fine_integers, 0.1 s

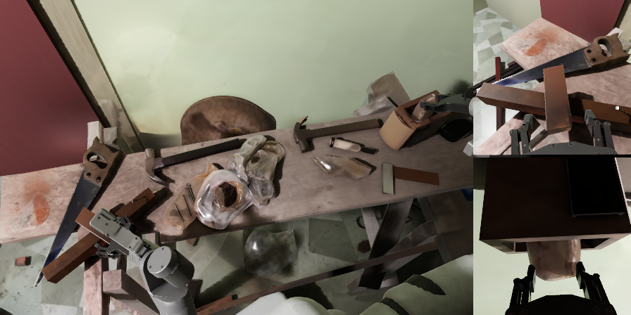R 331 -783 154, 72 -8 -68, 12 99 1, 52. L 497 170 128, 76 36 -54, 42 -91 0, 71. Camera 120 43 989, 39 -26 -88, -55 -83 0
33075,-78299,15375,1445,23201,-549,5200,49711,16971,12804,-25250,-5616,-13844,7117

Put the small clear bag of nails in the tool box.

33164,-78408,13543,1498,23752,-468,1161,49712,16959,12803,-25249,-5629,-13847,7206
